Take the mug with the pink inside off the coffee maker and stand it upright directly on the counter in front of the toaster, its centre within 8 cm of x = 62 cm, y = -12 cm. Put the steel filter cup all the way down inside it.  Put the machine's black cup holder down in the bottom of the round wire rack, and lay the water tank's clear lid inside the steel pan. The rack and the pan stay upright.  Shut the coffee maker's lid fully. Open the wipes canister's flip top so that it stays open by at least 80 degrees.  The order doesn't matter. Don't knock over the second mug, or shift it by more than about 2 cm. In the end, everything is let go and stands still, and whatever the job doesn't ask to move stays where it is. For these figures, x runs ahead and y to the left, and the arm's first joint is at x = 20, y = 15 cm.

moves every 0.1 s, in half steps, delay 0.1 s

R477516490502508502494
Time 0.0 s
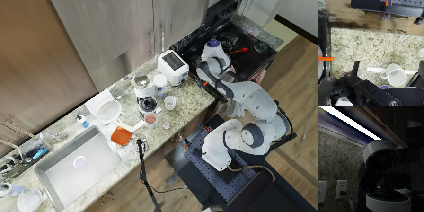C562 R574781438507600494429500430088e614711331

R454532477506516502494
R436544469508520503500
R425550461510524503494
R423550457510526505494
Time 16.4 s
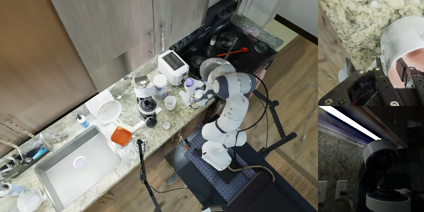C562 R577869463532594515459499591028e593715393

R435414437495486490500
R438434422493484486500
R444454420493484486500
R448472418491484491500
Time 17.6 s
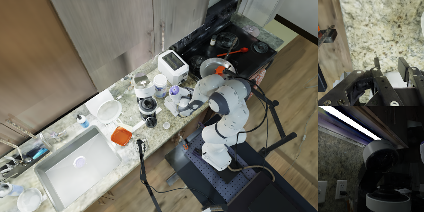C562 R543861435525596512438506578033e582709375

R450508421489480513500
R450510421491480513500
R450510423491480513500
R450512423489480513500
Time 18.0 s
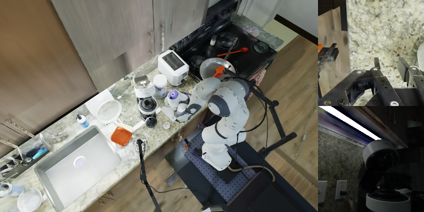C562 R534863424516598509431505572033e580708373

R448514424489480515500
R453516427489480515500
R466514444491486511500
R472514450491488509500
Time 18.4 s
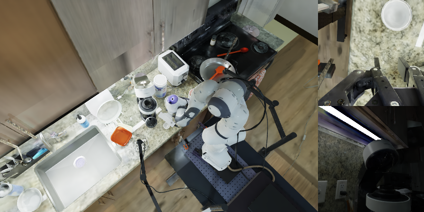C562 R526865415508599507425502566033e579709372

R475512458490490507500
R475512460490490507500
R477512462492490507500
R481510465492492505500
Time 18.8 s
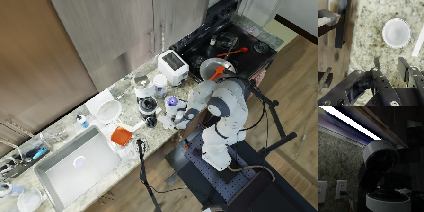C562 R521867409504600504422500562033e577709374

R486508469494492504500
R488508473494492502500
R488506475494494502500
R488506477494494502500
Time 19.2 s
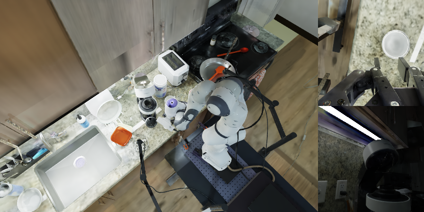C562 R519868406502600502420500560033e577710375

R488506479494494502500
R493504482496494502500
R497502486
R499502490
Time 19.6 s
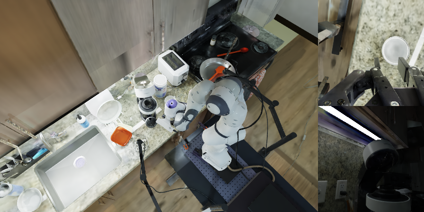C562 R518868405500600501419499559033e576710376

R501500492
R501500492
R501500492
R503500492
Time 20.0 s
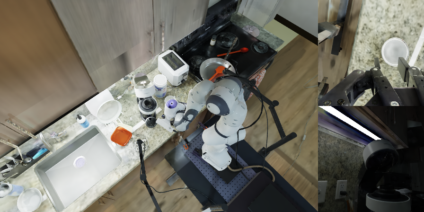C562 R517868404500600501419499558033e576710376

R504500496
R504500498
R504500502
R504500504
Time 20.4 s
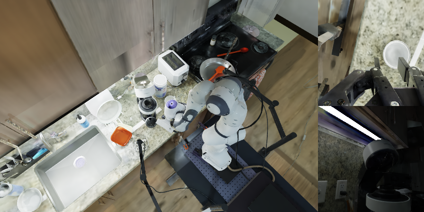C562 R517868403500600500418500558033e576710376

R502498504
R502498504
hold
hold
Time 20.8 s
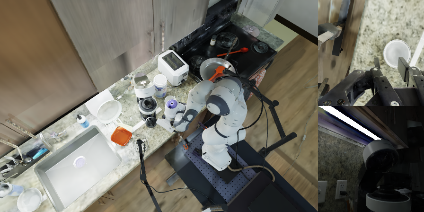C562 R518868403500600500418500558033e576710377

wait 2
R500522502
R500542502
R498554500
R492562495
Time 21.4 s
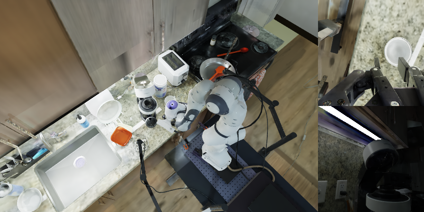C562 R519871404500600502417499556033e575711379

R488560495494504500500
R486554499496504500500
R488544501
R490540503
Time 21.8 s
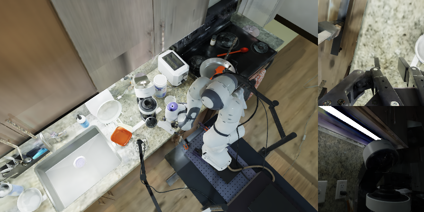C562 R519876403500600501418500557033e573715386

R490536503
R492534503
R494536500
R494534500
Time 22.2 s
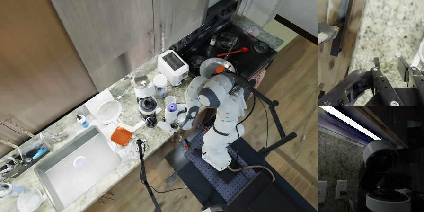C562 R518880403500600501418500557033e570717389

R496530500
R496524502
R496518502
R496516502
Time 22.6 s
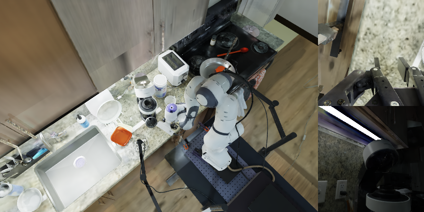C562 R518881403500600500418500557033e568719391

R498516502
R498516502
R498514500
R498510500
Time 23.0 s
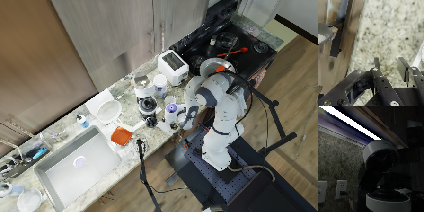C562 R518882403500600500418500558033e567719391

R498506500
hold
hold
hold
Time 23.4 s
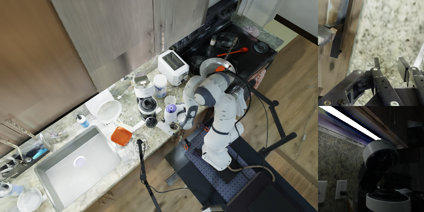C562 R518884403500600500419500558033e567720392

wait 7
R498474502500490506500
R496452502503482510500
R492438507503470516500
R495432510503464518500
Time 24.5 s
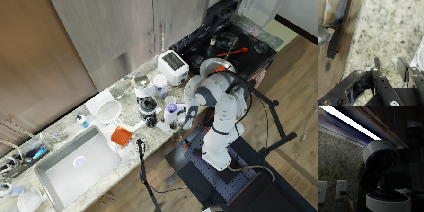C562 R515881404497600500416497554033e568719392

R491448517505460520500
R487466521506456522500
R480484522506454522500
R473496520504454522500
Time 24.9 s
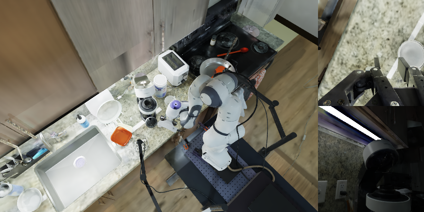C562 R511873407484599501407484533033e574716390

R471514520503458520500
R469530520501466516500
R475534516501476510500
R476540508498484506500
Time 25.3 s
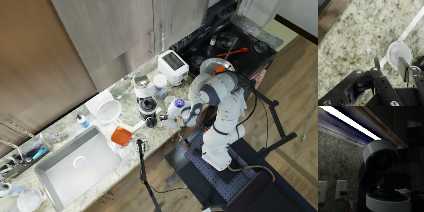C562 R509874409475597500405475517033e572718393

R480538503498490502500
R484536503500492500500
R488530505
R490530505
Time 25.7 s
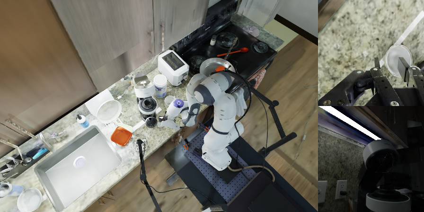C562 R507878409474597499404474513033e567722395

R490528507
R490530507
R492530507
R495526508
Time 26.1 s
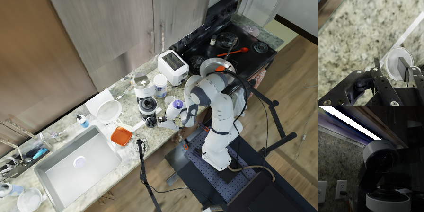C562 R505880409474597499404474513033e563723395

R497520508
R499516508
R499512510
R499512508
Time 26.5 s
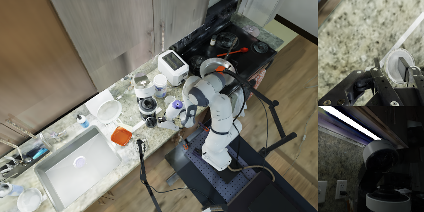C562 R505881409474597498404474513033e561724395

R499512508
R498512506
R500508502
R500506500
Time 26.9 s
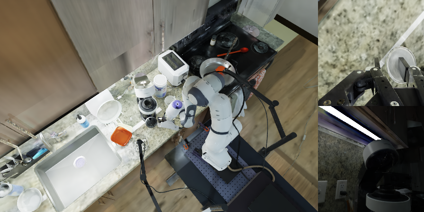C562 R505882410474597498404475512033e560725396

R500502500
hold
hold
hold
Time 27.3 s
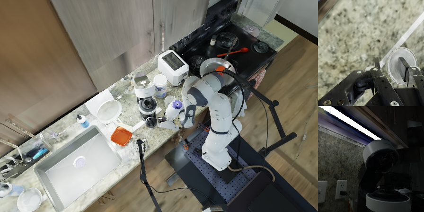C562 R505883410474597498404475512033e560726396

R500498500500502500467
R500498500500502500467
R500498500500500500471
R502498500500500500480
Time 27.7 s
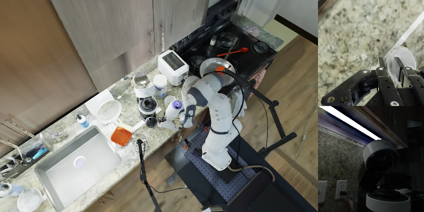C562 R505883410474597498404475512010e560726396

R502498500500500500490
R502498500500500500491
R502498500500500500491
R502498500500500500491
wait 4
R510486499
R518474499
R534456500
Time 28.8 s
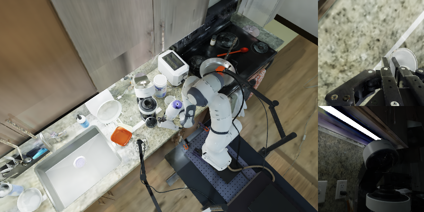C562 R505882410474596498404474513009e562725396

R550440498
R571438509503512492491
R586440518507524485491
R586458522513534479491
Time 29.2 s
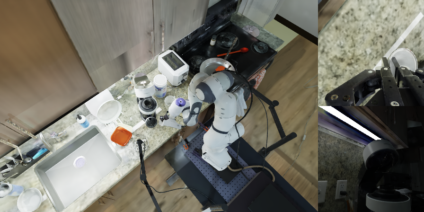C562 R512876412473596498405474516009e571721396

R578474520514542475491
R568484521516548475491
R556486524516550475491
R548482531516550477491
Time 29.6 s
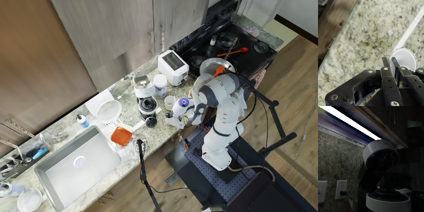C562 R522874414483598506407482532009e573716388

R547480535516550477491
R547468537517552479491
R543458535515554481491
R534440530515554481491
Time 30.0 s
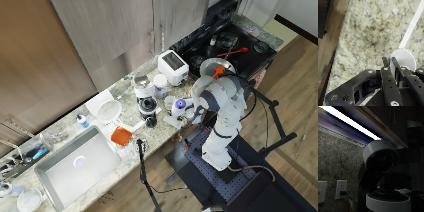C562 R529872421499599516418490556009e574712380

R526424524515552483491
R511398519513552485491
R501378518513552487491
R499370520511554489491
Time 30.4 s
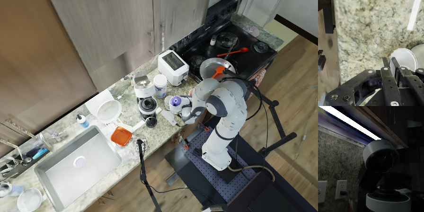C562 R531861426511597521436491576009e580708370

R500368526510552493491
R512390531506554498491
R525412536504556500491
R541444539500556502491
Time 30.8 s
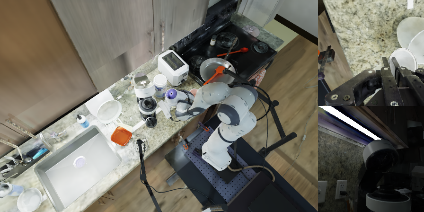C562 R532846430517596521454489588009e588705361

R553466544496556504491
R568488551493556509491
R574502553491556511491
R555504538492540507491
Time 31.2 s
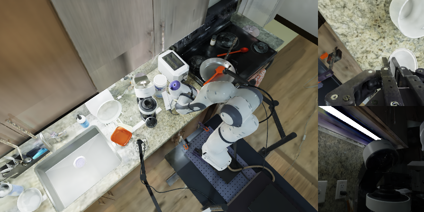C562 R540841437518597515480489597009e592705359

R551512538492540507491
R549518543493542509491
R537518537495534508491
R542524547495538508491
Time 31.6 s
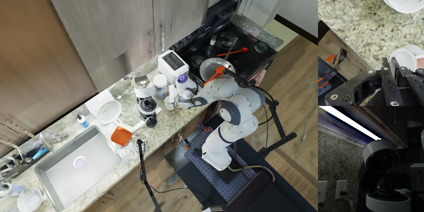C562 R551842443516599507503493600009e593705361

R546528555495544510491
R551530562495550510491
R553532570497554508491
R550534575498556506491
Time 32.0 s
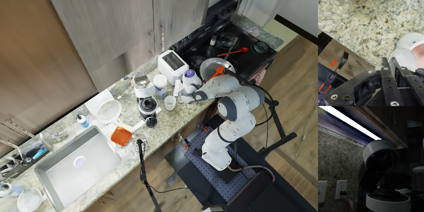C562 R559845449511599501525496597009e592706366

R541534573498556504491
R524528556500542502491
R516526555500538500491
R512524551502538500491
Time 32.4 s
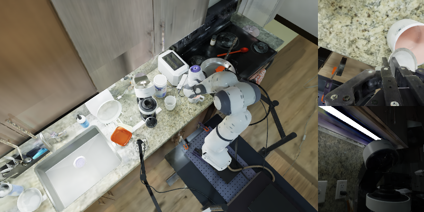C562 R566849457509600499546497589009e589707372

R512522549502538500491
R509518541502528500491
R509516537500524500491
R506514534500522500491
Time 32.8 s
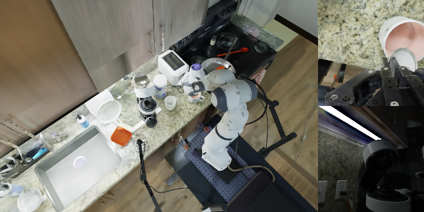C562 R568851461509600499558496581009e587709376

R506514534500522500491
R506514532502520498491
R504514530502520498491
R504514530502520500491
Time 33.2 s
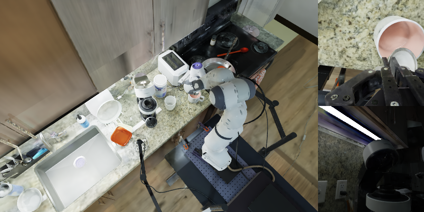C562 R570852464509600498565496576009e586709379

R504512530500518500491
R502510526500514500491
R499508520500510500491
R497508516500508500491
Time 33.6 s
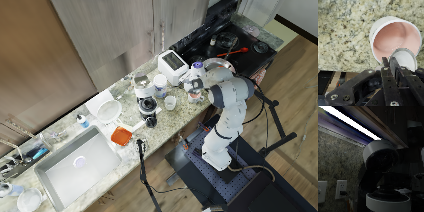C562 R571853466508600498569495572009e585710381

R495506512500506500491
R497506512
R497506512
R497506510
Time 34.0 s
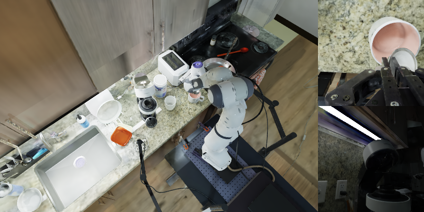C562 R571853467508600498570496571009e585710381

R497504508
R498502504
hold
hold
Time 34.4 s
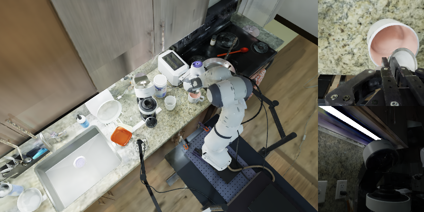C562 R571854468508600498571495570009e584711383

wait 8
R496520502500500502491
R494540506500500506491
R496560506501498508491
R500576504501496508491
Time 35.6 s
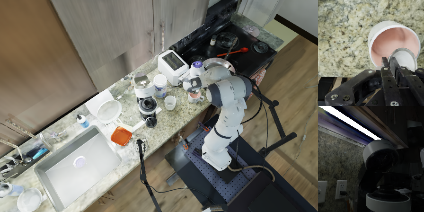C562 R569856469506600498572497569009e582712385

R506582504503496508491
R508578503503496508491
R510558501502496506491
R510548503500496504491
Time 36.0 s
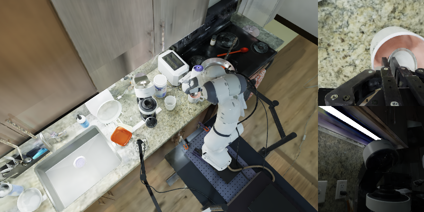C562 R569865469502600499573499569009e580715390

R510540505
R509536507
R509528507
R507526510
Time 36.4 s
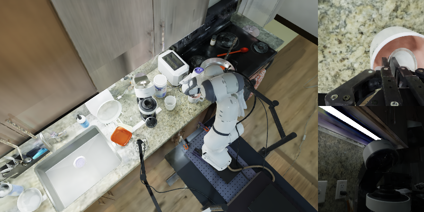C562 R570871468501600499573500569009e578718394

R507526512
R509526513
R509528513
R509528513
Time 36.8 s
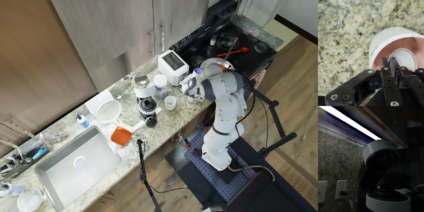C562 R570873469501600499573500569009e578719396

R507522512
R507518510
R505512510
R505510508
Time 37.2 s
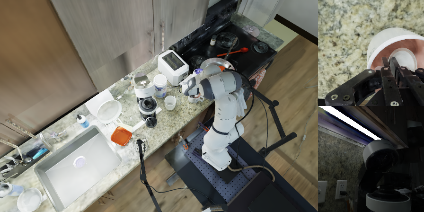C562 R571875469501600499573500569009e577720398

R505508508
R505508508
R504508506
R504508504
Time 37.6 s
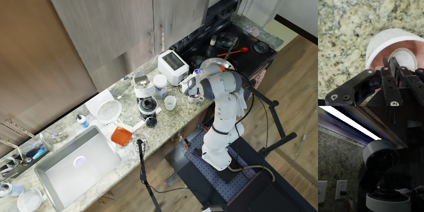C562 R571875470501600499572500569009e577720398

R502504502
hold
hold
hold
